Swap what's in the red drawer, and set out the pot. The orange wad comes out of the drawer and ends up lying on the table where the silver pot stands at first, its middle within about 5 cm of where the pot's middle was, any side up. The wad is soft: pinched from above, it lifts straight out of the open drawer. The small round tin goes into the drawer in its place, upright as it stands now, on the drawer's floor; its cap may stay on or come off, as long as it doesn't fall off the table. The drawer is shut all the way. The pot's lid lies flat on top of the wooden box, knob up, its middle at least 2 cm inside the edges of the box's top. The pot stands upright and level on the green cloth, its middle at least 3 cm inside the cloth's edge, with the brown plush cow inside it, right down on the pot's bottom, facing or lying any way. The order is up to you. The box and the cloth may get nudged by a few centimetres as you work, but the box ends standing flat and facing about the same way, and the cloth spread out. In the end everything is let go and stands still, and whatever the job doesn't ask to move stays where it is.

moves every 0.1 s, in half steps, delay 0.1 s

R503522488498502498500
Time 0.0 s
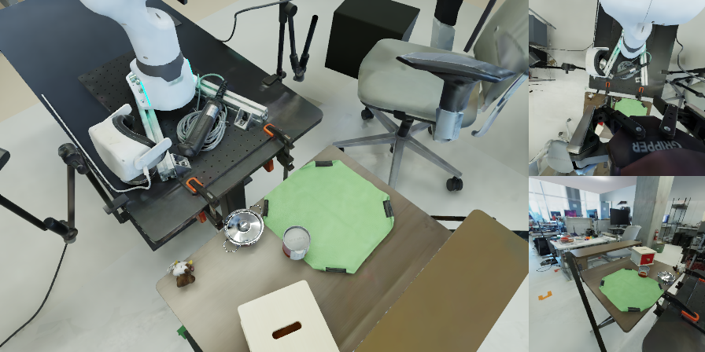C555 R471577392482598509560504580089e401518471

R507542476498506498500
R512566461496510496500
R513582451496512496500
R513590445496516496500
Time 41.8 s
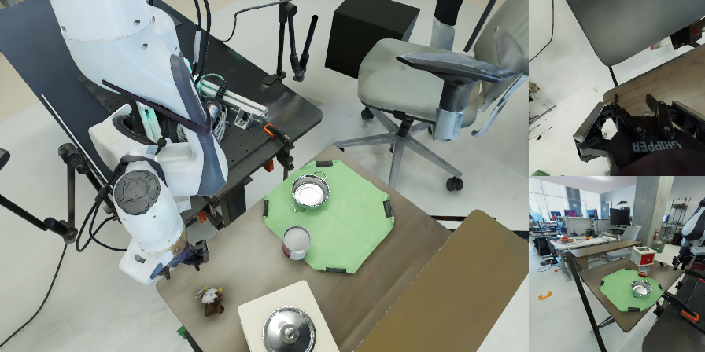C555 R451697317500600501596499529064e442537377

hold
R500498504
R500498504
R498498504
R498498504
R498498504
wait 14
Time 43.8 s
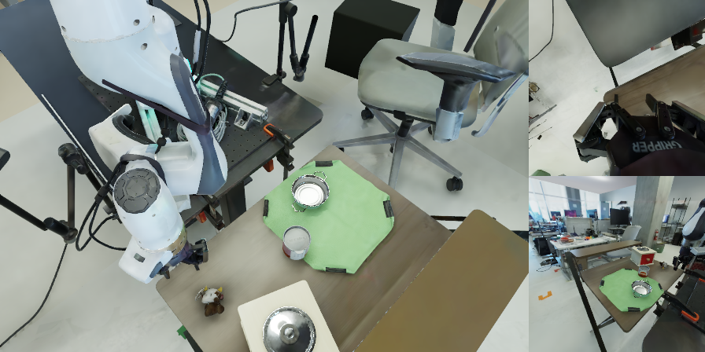C555 R450697317500600500596499529064e442536377

hold
R500480500
R500460500
R508426496
R516398495
R539410484504498502500
R561430475504496502500
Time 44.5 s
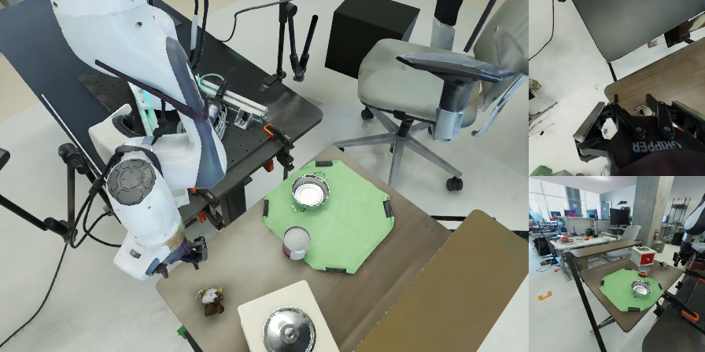C555 R452688315501600499596499529064e442532381

R568458471504496504500
R568486467504498504500
R558502463504500506500
R546510464504500506500
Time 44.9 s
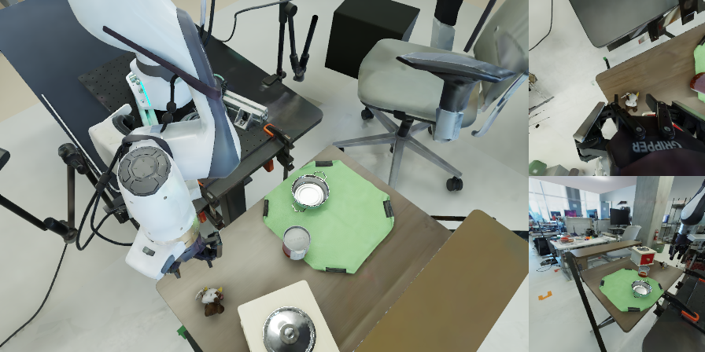C555 R462680312503600498594498533064e444527386

R536516464506502506500
R528518467506502506500
R520518471506502506500
R517518475504504506500
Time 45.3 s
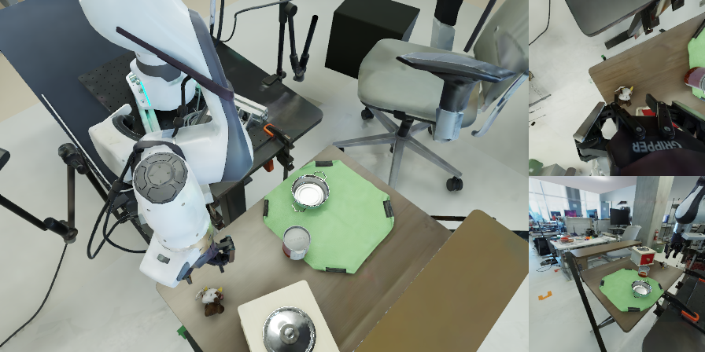C555 R468679308503600499594498535064e446529385

R517518477504504506500
R519516479504504506500
R521516479504502506500
R521516479504502506500
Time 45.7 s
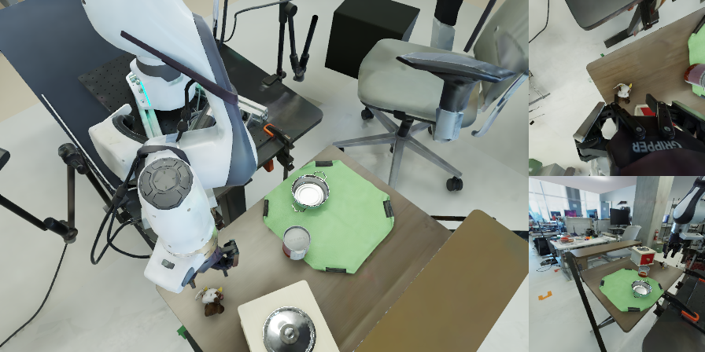C555 R469679307503600498594498535064e447530384

R517516481506502506500
R511516485506504508500
R507516486504504508500
R505516488504504508500
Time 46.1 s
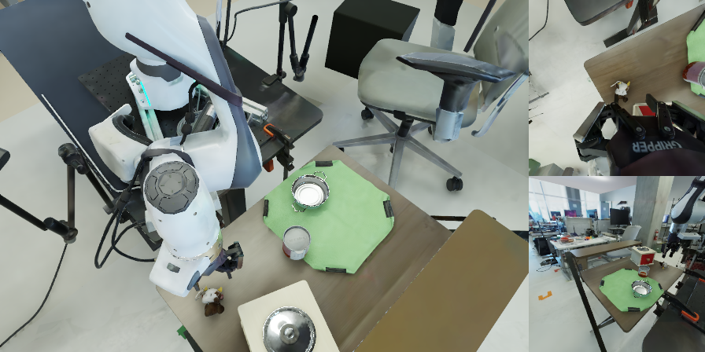C555 R471679306503600499593498536064e448531384

R503516488504504508500
R501516488504504508500
R501514488504504506500
R501510490
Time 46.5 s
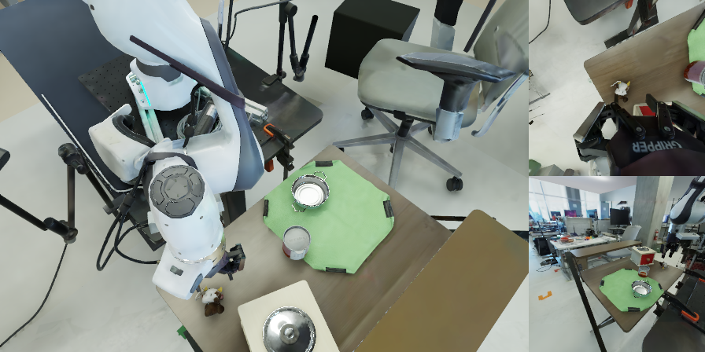C555 R472680305501600500594499535064e449532383

R500506494
hold
hold
R500496504
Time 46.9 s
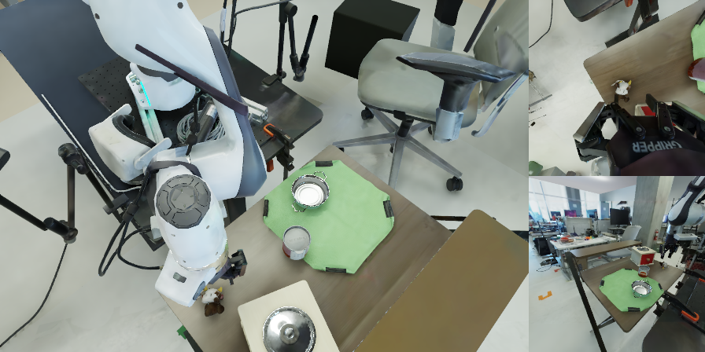C555 R472682304500600501594500534064e450533382

R500496504
R500496504
R500496504
R500496504
R500496504
R500496504
R500496504
R500496504
R500496504
R500496504
R500496504
R500498506
R498500506
R500500504
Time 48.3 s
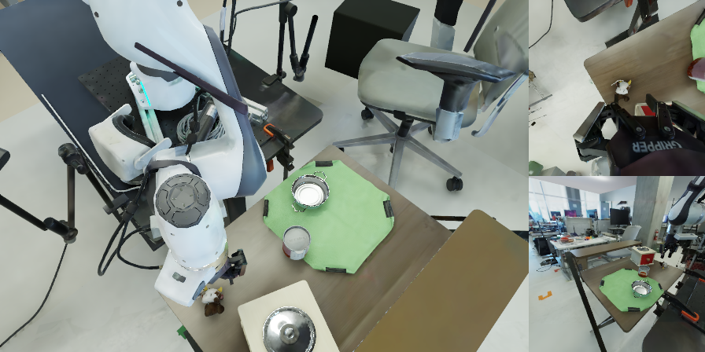C555 R472681304500600501594500534064e450533382

hold
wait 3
R496508494498506500500
R493516488498514500500
R487530479498526500500
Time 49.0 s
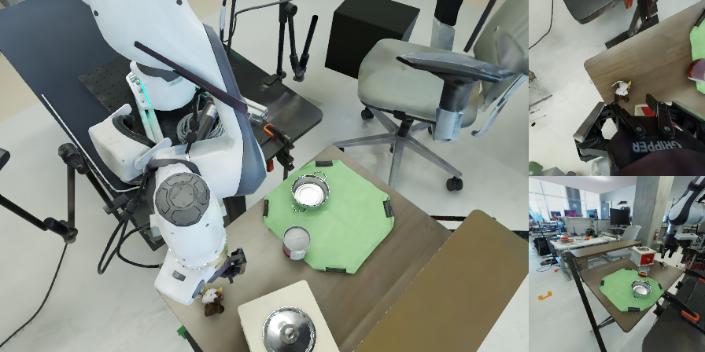C555 R472681304500600501595500532064e450533382

R482544469498536500500
R486560469498532498500
R494568468498522498500
R502568468496514498500
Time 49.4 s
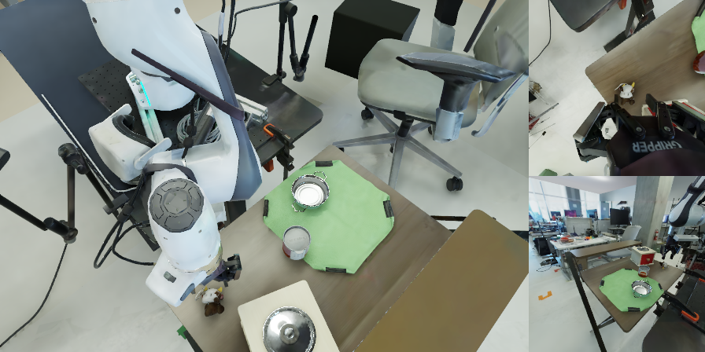C555 R469685304499600502598500520064e450535380

R504564466496510498500
R504552468494508498500
R504544470494508498500
R503538474494506498500
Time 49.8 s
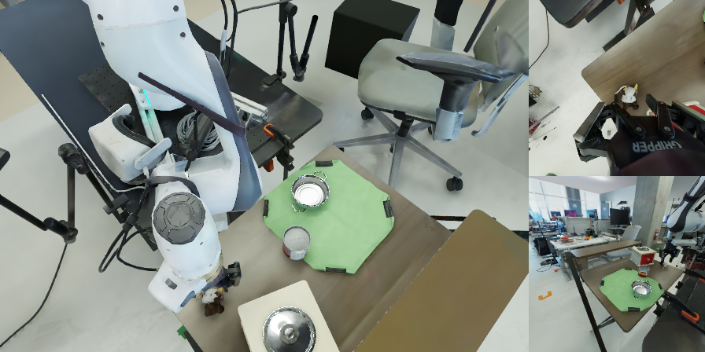C555 R468691304499600502598501518064e451539377

R503536478496506498500
R503536480496506498500
R503536480496506498500
R505534480494506498500
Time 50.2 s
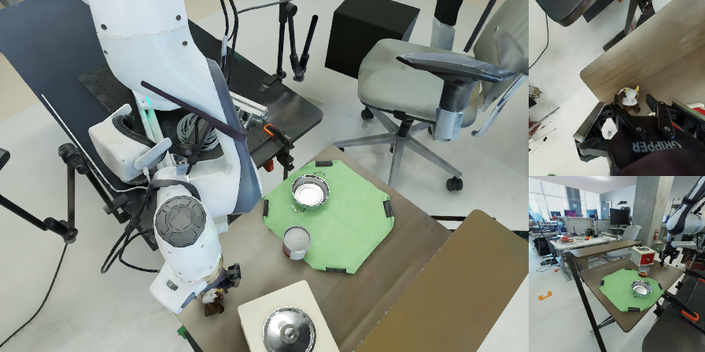C555 R468693304499600503598501518064e452541376

R505530478494504498500
R505524476494504496500
R507522476496504496500
R507518476496504496500
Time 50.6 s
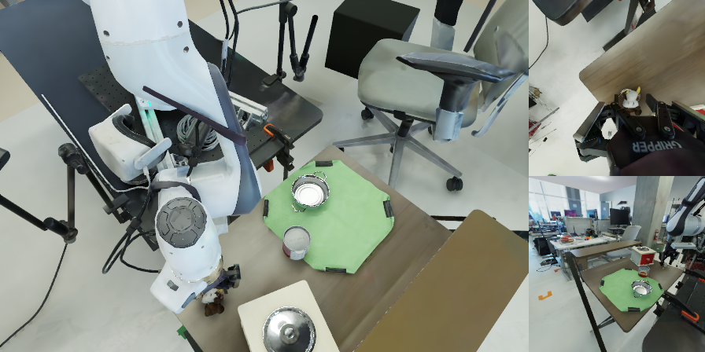C555 R468695304498600502598501517064e452542375

R507518476496504496500
R505518480
R503516486
R500510492
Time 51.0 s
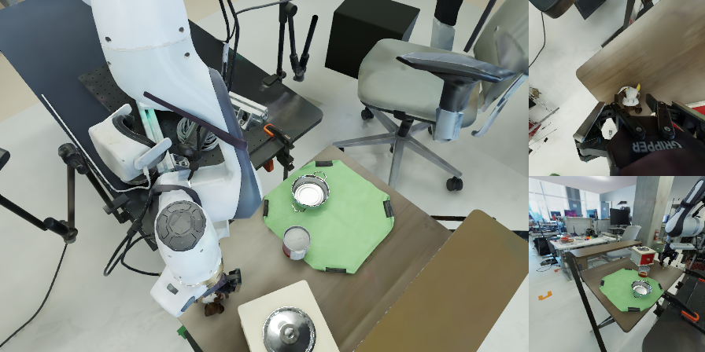C555 R469697302500600501599500515064e452543374

R500504496
hold
R500494502
R500494504
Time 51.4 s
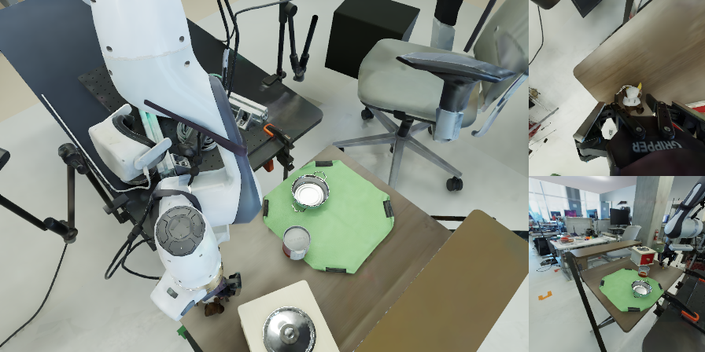C555 R469698301500600500599500515064e452545373

R500494504
R500494504
R500494504
R500494504
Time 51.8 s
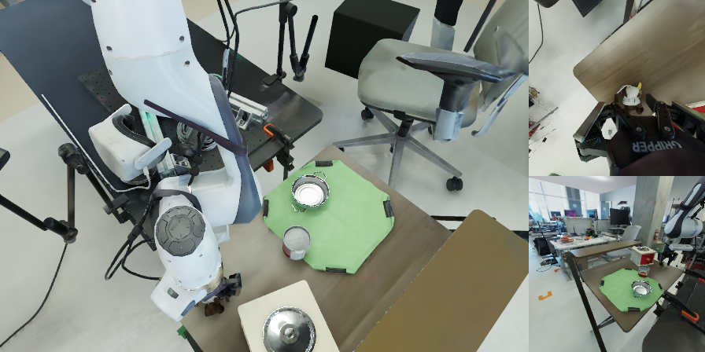C555 R469698301500600500599500516064e452545373

R500494504
R500494504
R498496504
R498496506
R498498506
R498498508
R498500508
R498500506
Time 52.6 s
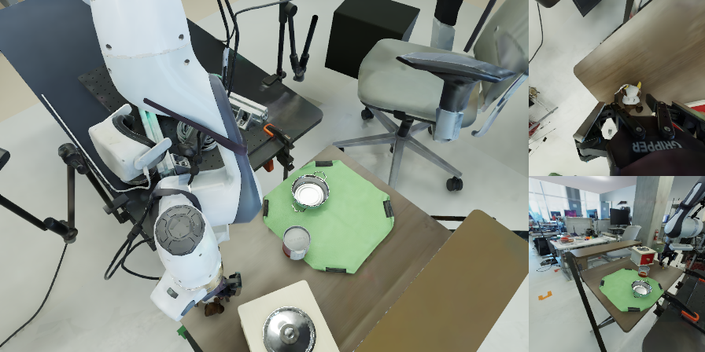C555 R469697301500600500599500516064e452544374

hold
hold
hold
hold
R500500500500500502460
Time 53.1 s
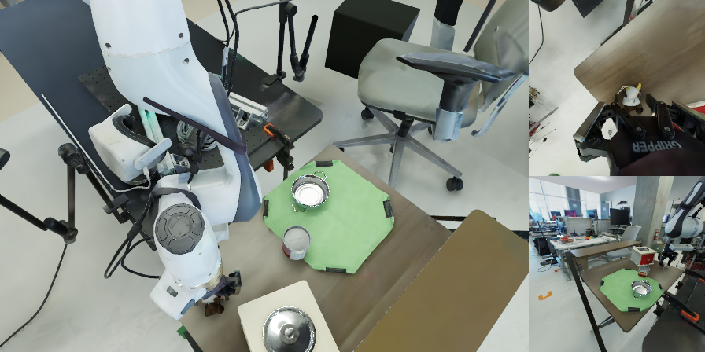C555 R469697301500600500599500516064e452544374

R500500500500500502460
R500500500500500502460
R500500500500500502460
R500500500500500502460
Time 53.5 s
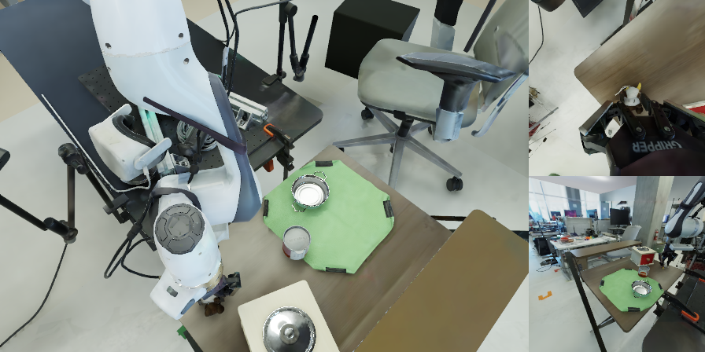C555 R469697301500600500599500516034e452544374

R500500500500500502466
R498500500500500502468
R498500500500502500469
R498500500500502500469
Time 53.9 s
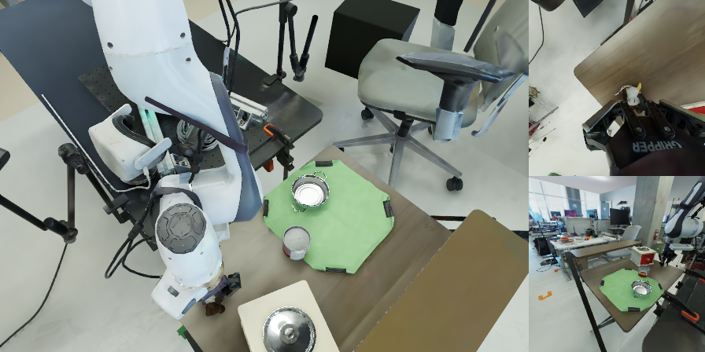C555 R469697301500600500599500516031e452543374

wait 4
R500478500
R502454500
R511418515
R522388531
R537394552500498500490
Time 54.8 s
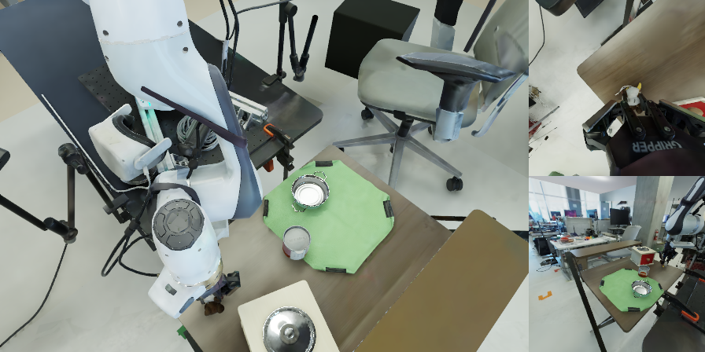C555 R469692301500600500599500515031e452540377

R548408571500494502490
R550430579500494502490
R552456583502492502490
R550472583500492504490
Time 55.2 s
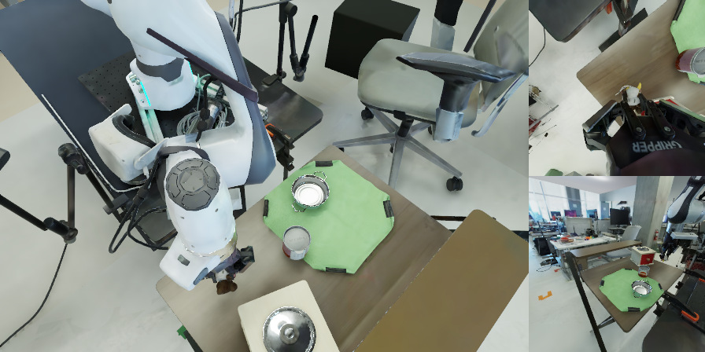C555 R477678309501600500599499517031e452530386

R548480579500490504490
R550488577498490504490
R554490573498492502490
R556492569496492502490
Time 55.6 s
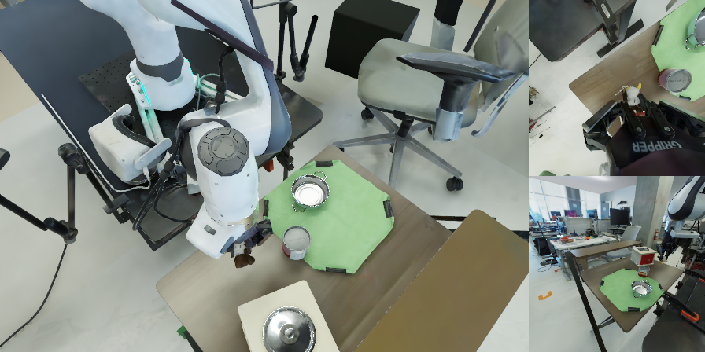C555 R486676322500600503598499521031e455525393

R559494567494492500490
R561494565492492500490
R563496565492492500490
R563496565492492500490
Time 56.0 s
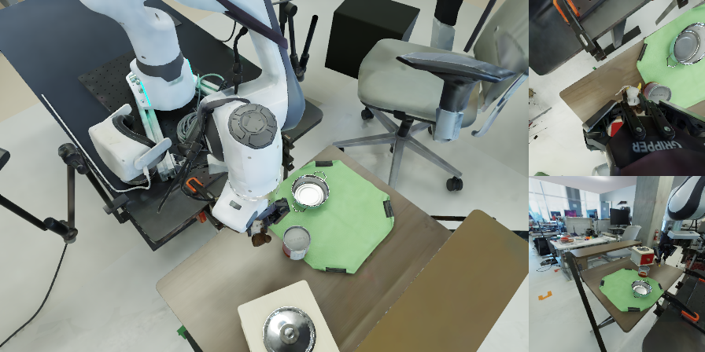C555 R495676336499600503597500525031e458523399

R565494565494492500490
R565494565494492498490
R565494563494490498490
R565494563492490498490
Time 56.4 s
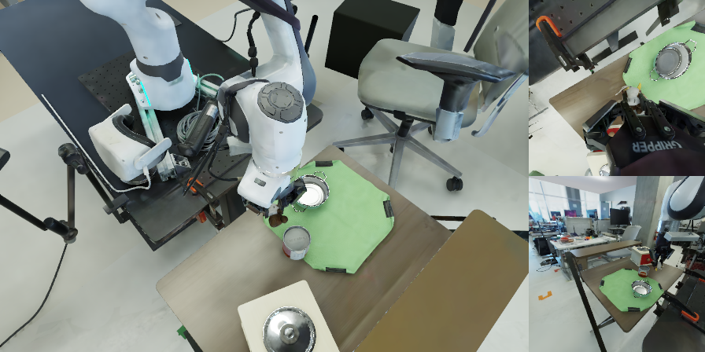C555 R505676347499600503596500528031e461521403

R565496563492490498490
R567498566492490498490
R569500566494490498490
R567502564494490498490
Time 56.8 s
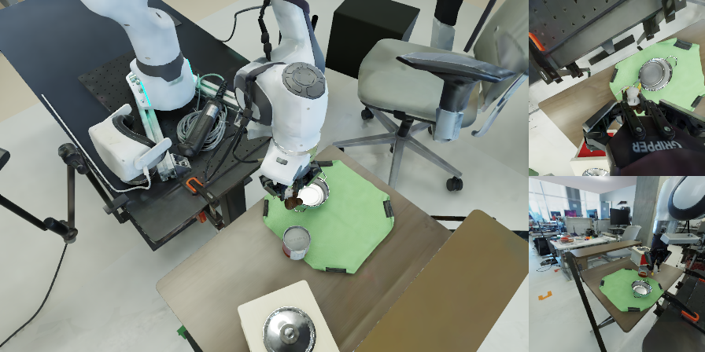C555 R513676357498600503595501532031e463521407

R550502541494494496490
R544508532494494496490
R539512526494496496490
R539516524494496498490
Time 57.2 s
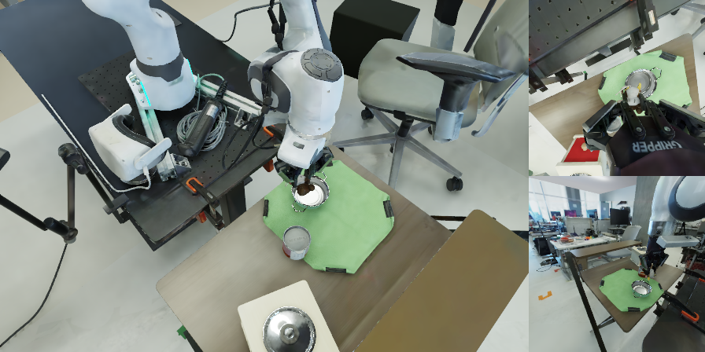C555 R519676366499600503594500535031e466521410

R541518524494496498490
R539520520494496498490
R532518510494496496490
R526522501496496496490
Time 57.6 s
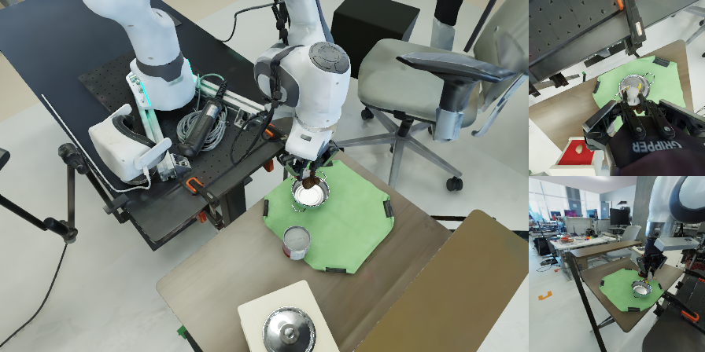C555 R523677371498600502593501536031e467521412

R522524497496498496490
R522528495
R524530495
R526530497
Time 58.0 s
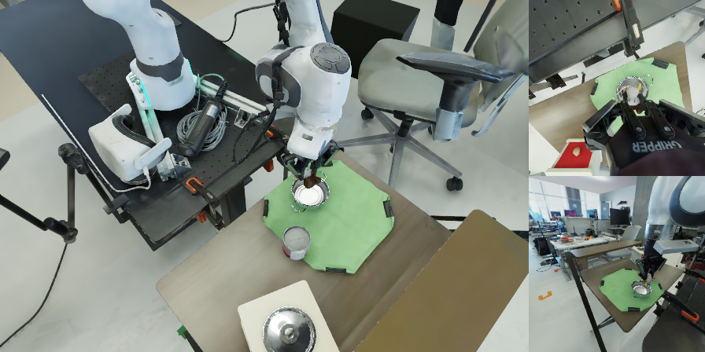C555 R523679372498600502593501536031e469522411

R526528497
R526522493
R526518491
R527514489
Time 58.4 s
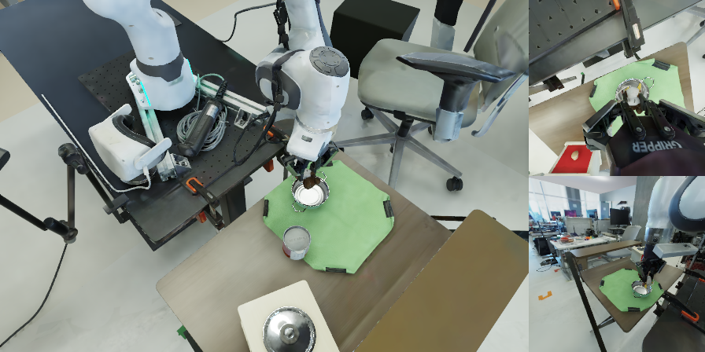C555 R524681373498600502593501536031e470523411

R527512489
R527510489
R527510489
R522512491
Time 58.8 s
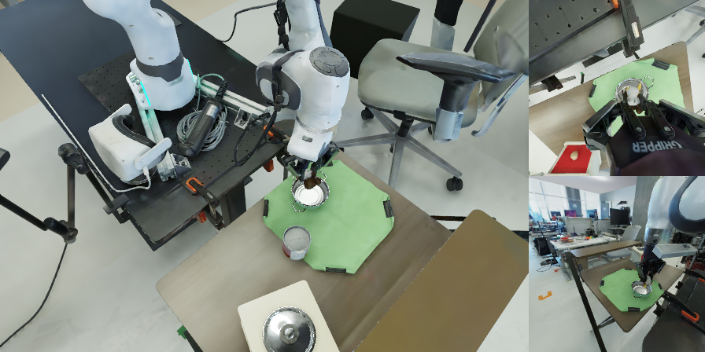C555 R524681373499600502593500536031e471523410

R516510493
R508508494
R502502496
hold
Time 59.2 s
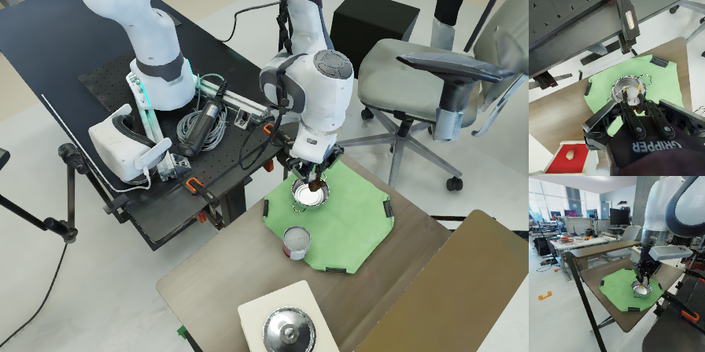C555 R527683372500600500593500536031e472525409

R498496498
R496496500
R496496500
R496496500
R496496500
R496496500
R496496500
R496496500
R496496502
R498496502
R498496504
R498496504
R498498504
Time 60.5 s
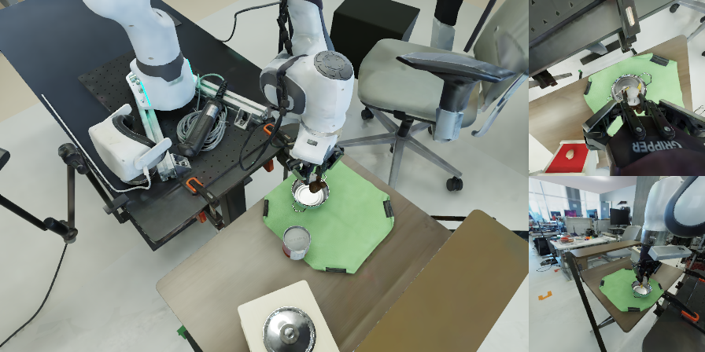C555 R527683372500600500593500536031e472525409

R496498504
R496500504
R496500504
hold
hold
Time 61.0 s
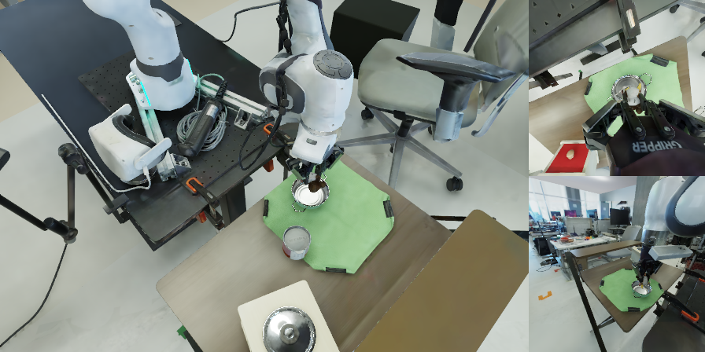C555 R527683372500600500593500536031e472525409

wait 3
R506516496
R512532493
R512546493
R513556491
R517558489
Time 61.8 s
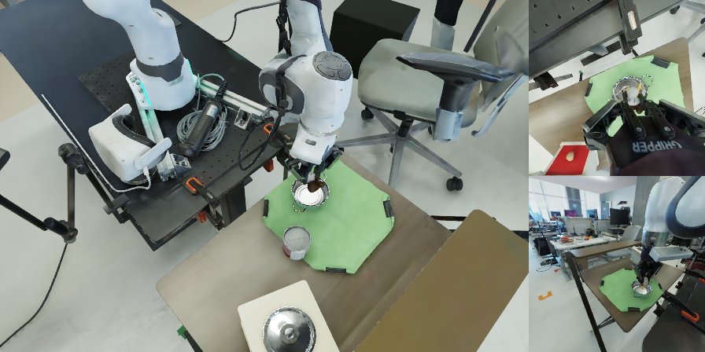C555 R526685373500600501593500537031e473526409

R519556487
R519548487
R517542487
R513538489
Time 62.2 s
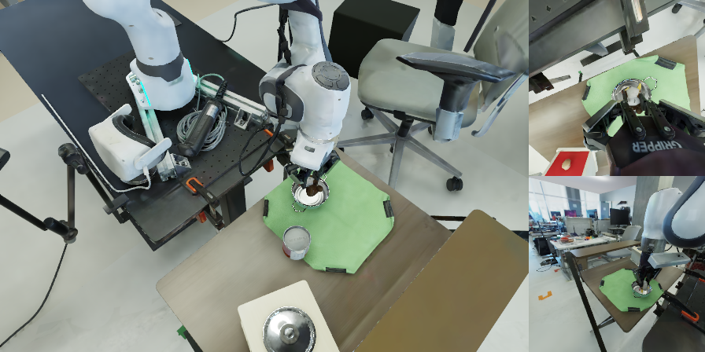C555 R526690373499600501593500537031e476529407

R511536491
R508536492
R510532493
R511528491
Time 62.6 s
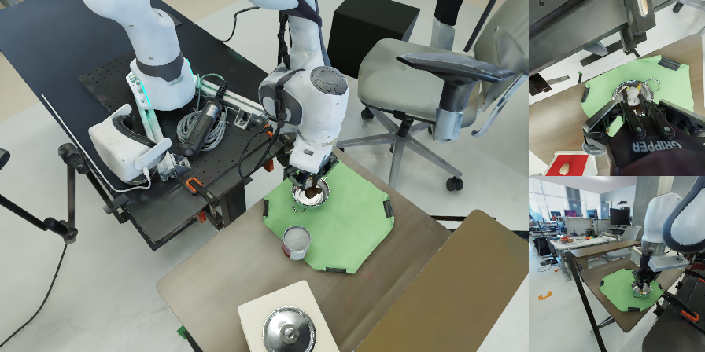C555 R526692373499600501593500537031e477531406

R513522491
R515520489
R515518489
R515518489
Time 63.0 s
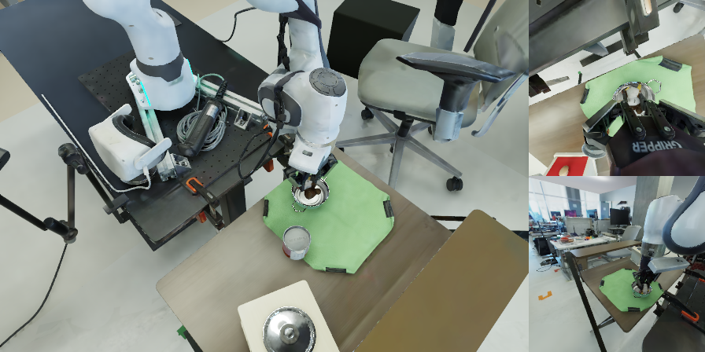C555 R525693373499600501593500537031e478531406

R513518491
R508514494
R504510496
hold
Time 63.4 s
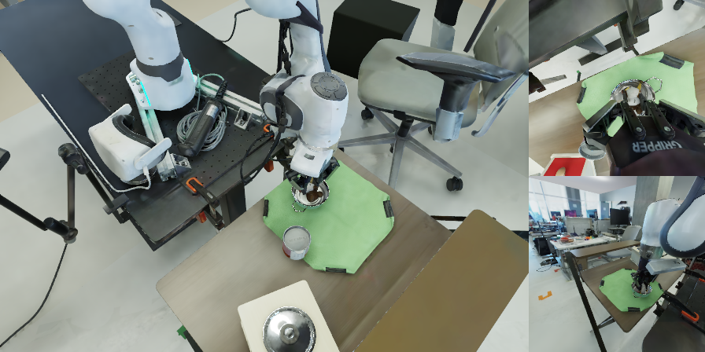C555 R527695372500600500593500537031e479533405

hold
R500496500
R498494502
R498496502
R498496502
R498496502
R498496502
R498496502
R498496502
R498496502
R498496502
R498496502
R498496502
R498496502
R496498502
R496498504
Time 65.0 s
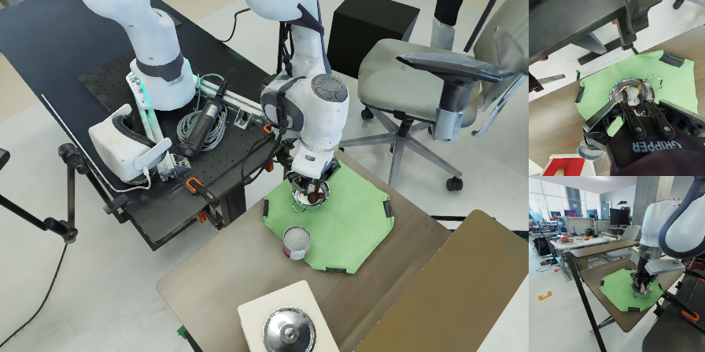C555 R528695372500600500593499536031e480534404

R496498504
R496498502
hold
hold
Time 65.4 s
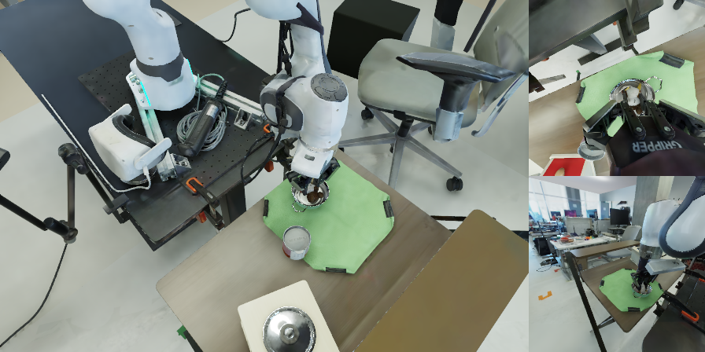C555 R527695372500600500593500536031e480534404

R500500500500500502518
R500500500500500502518
R500500500500500502518
R500500500500500502511
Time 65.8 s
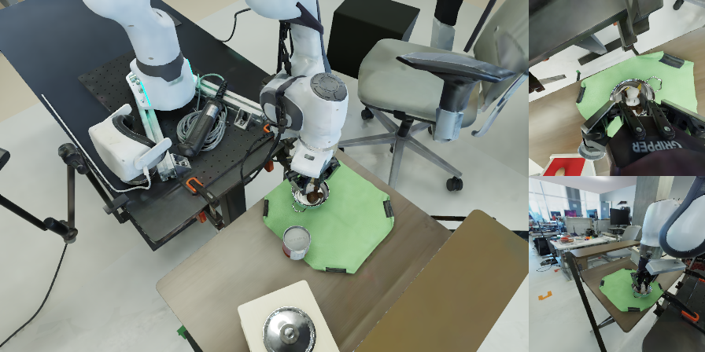C555 R527695372500600500593500537045e479533404

hold
hold
hold
hold
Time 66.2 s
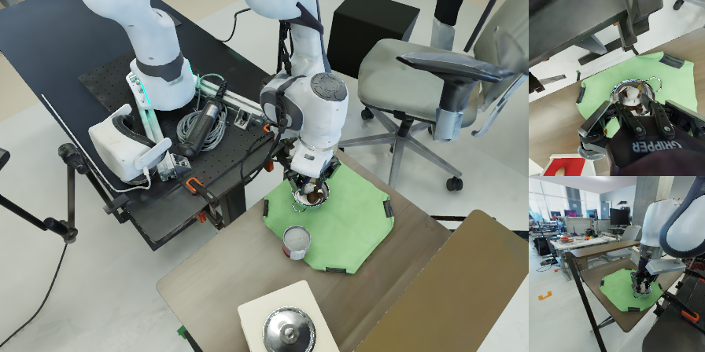C555 R527695372500600501593500537048e479533405

hold
hold
hold
hold
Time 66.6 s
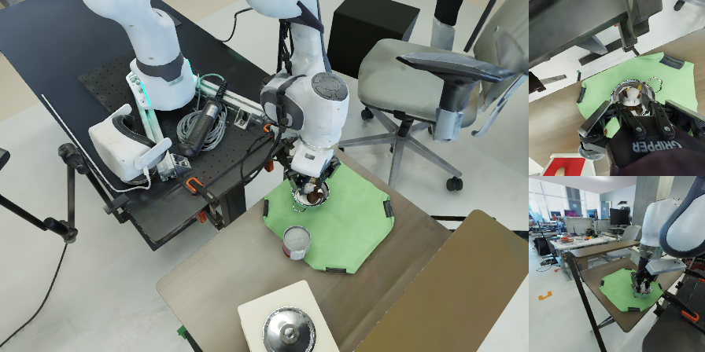C555 R527695372500600500593500537048e479533405

hold
R502480498
R502458498
R495424484
R486398469
